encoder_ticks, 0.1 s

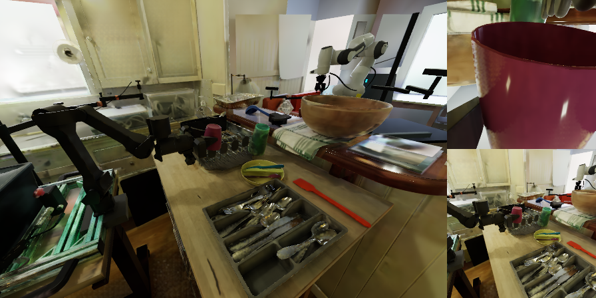R joints -23 83 40 41 -23 -179, 429 -105 196, 100 1 -3, -1 100 3, 65. Camera 194 -638 430, 43 79 -45, 87 -49 -4
1791,2994,2508,2513,1787,12,65

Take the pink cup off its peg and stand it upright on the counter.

1791,2994,2508,2512,1787,12,62
